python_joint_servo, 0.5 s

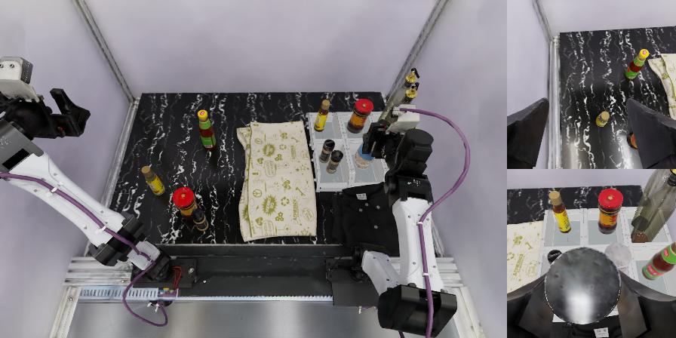R joints -11 51 49 -15 -11 -2, 322 -334 283, 96 0 -27, 0 -100 -1, 59. L joints 55 82 127 -78 57 28, 249 439 475, 95 -9 -30, -9 -100 1, 86. Camera -189 13 951, 51 1 -86, 0 -100 -1
right.servo_j([-0.184, 0.885, 0.862, -0.259, -0.184, -0.035])
right.gripper.move(0.059)
left.servo_j([0.959, 1.430, 2.220, -1.358, 0.990, 0.484])
left.gripper.move(0.086)

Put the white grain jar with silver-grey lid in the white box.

right.servo_j([-0.254, 1.009, 0.789, -0.122, -0.187, -0.057])
right.gripper.move(0.018)
